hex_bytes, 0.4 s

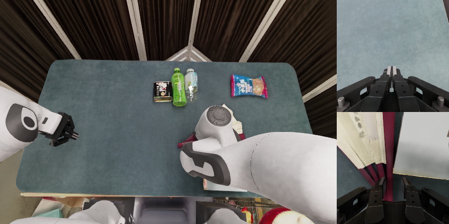R 145 800 178, 0 100 -1, 12 -1 -99, 28. L -379 716 184, 25 97 -7, -27 1 -96, 1. Camera 852, 0 93 37, 100 -1 0

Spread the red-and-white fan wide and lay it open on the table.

8037FD847800800800AA6800800800800800800FEF
